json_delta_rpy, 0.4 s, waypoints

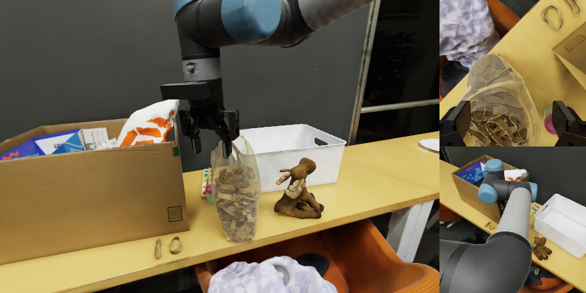R 646 217 246, 1 -6 -100, 88 47 -2, 69. Camera 248 447 420, 79 -50 -34, -55 -84 -4

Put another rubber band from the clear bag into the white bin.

{"arm": {"position": {"x": 6.4, "y": -31.1, "z": -54.9}, "rotation": {"roll": 3.5, "pitch": 0.3, "yaw": -16.1}}}
